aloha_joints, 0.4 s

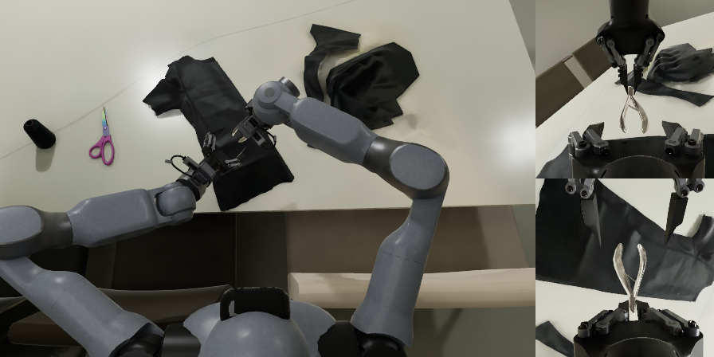R joints -133 -72 100 76 10 -10 -59, 660 11 208, 44 19 -88, 58 69 44, 11. L joints 134 39 -78 -116 -74 3 -32, 596 69 203, 81 -46 -36, -59 -68 -45, 81. Camera -15 -19 1259, 41 0 -91, -2 -100 -1
[2.330, 0.675, -1.369, -2.025, -1.284, 0.061, -0.562, 0.90, -2.314, -1.252, 1.744, 1.319, 0.173, -0.180, -1.031, 0.12]

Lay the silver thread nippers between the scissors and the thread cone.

[2.376, 0.716, -1.384, -1.996, -1.288, 0.029, -0.617, 0.76, -2.314, -1.252, 1.744, 1.319, 0.173, -0.180, -1.031, 0.00]
